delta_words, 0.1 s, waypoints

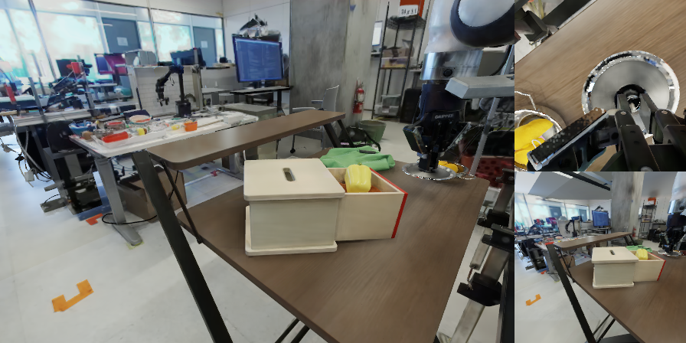R 364 204 506, 2 100 -2, -98 1 -17, 17. Camera 283, -1 39 92, 100 3 0

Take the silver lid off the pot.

R left 10 down 21 near 13 tipaway 1 cw 8 tipleft 1 close 17
